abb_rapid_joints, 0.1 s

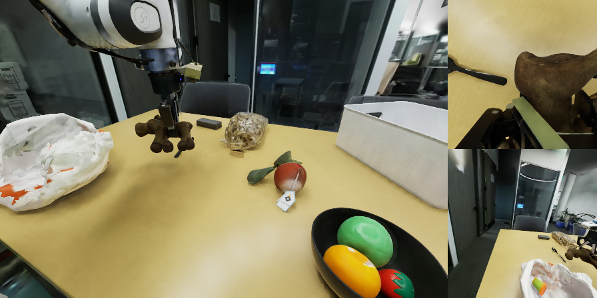R joints 10 -1 -7 -130 -2 132 -118, 531 14 134, 4 -2 -100, -85 -52 -2, 56. Camera 139 -360 340, 78 41 -46, 46 -89 -2
MoveAbsJ [9.6,-0.9,-7.5,-129.6,-2.3,132.3,-117.6], vmax, fine, tool0;
g_MoveTo 55.7;

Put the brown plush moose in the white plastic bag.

MoveAbsJ [10.5,-9.8,-3.7,-135.5,-8.7,132.4,-94.3], vmax, fine, tool0;
g_MoveTo 15.6;
